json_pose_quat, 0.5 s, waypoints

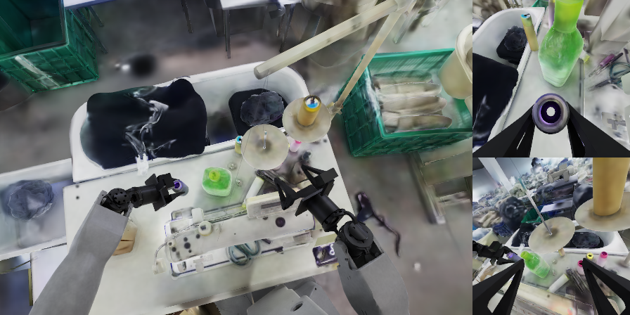R 364 -237 337, 93 2 -36, -10 -95 -31, 89. L 548 42 136, -13 -73 -67, -98 18 0, 43. Camera 329 -40 1041, 21 -14 -97, -55 -83 0
{"right": {"position": [0.364, -0.237, 0.337], "rotation": [0.102, -0.814, 0.131, -0.557], "gripper": 0.089}, "left": {"position": [0.548, 0.042, 0.136], "rotation": [0.309, 0.586, -0.702, 0.260], "gripper": 0.043}}

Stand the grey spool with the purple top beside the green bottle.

{"right": {"position": [0.363, -0.235, 0.335]}, "left": {"position": [0.550, 0.039, 0.095], "rotation": [0.310, 0.586, -0.701, 0.262], "gripper": 0.036}}
